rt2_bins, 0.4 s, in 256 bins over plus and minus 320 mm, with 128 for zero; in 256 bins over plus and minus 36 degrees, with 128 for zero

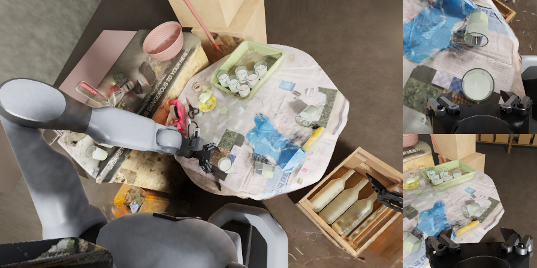R 299 -458 307, 76 29 -58, 35 -94 0, 90. L 337 35 110, 1 -36 -93, -100 -3 0, 89. Camera 151 -217 868, 36 40 -84, 17 -91 -37

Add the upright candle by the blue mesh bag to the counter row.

0 128 128 128 128 128 128 0 128 127 124 128 128 129 0
